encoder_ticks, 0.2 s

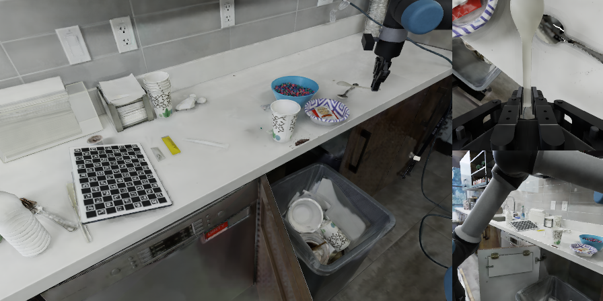R joints -220 -55 70 -105 -90 -82, 641 -361 89, 0 0 -100, 67 -74 0, 11. Camera 179 514 524, 67 -38 -64, -52 -85 -5
-454,1422,2841,856,1026,1116,11

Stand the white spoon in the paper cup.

-448,1423,2837,866,1017,1121,0
